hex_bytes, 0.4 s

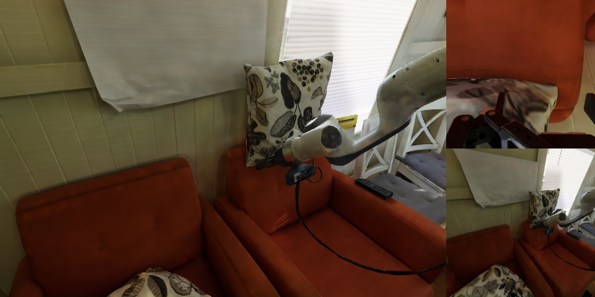R 189 544 780, -39 71 59, -84 -1 -55, 87. Camera 621, 1 52 86, 100 -3 0

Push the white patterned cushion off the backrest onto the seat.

7D280A832800800800000
